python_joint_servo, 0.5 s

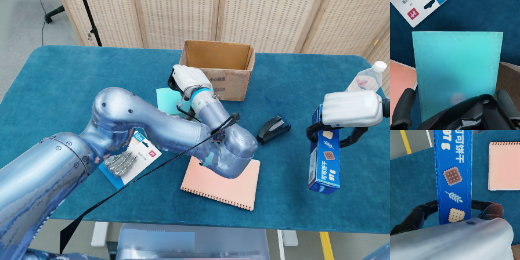R joints 23 -61 61 -55 -17 -83 -102, 326 -288 193, -17 4 -98, 25 97 0, 40, tips 11 94 115, 2 127 141, -8 83 87, -26 81 81, -40 82 67. L joints -102 -115 -44 -65 -13 107 92, 462 49 155, 15 3 -99, 97 21 15, 98, tips 20 74 130, 31 161 133, 33 87 88, 41 86 64, 54 83 51. Camera 0 0 697, 56 2 -83, 6 -100 1
right.servo_j([0.400, -1.072, 1.057, -0.958, -0.299, -1.446, -1.781])
right.gripper.move(0.040)
right.move_thumb(0.011, 0.094, 0.115)
right.move_index(0.002, 0.127, 0.141)
right.move_middle(-0.008, 0.083, 0.087)
right.move_ring(-0.026, 0.081, 0.081)
right.move_little(-0.040, 0.082, 0.067)
left.servo_j([-1.774, -2.000, -0.759, -1.140, -0.222, 1.861, 1.603])
left.gripper.move(0.098)
left.move_thumb(0.020, 0.074, 0.130)
left.move_index(0.031, 0.161, 0.133)
left.move_middle(0.033, 0.087, 0.088)
left.move_ring(0.041, 0.086, 0.064)
left.move_little(0.054, 0.083, 0.051)

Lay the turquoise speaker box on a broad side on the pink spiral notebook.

right.gripper.move(0.000)
left.servo_j([-1.768, -1.930, -0.792, -1.095, -0.369, 1.724, 1.678])
left.gripper.move(0.099)
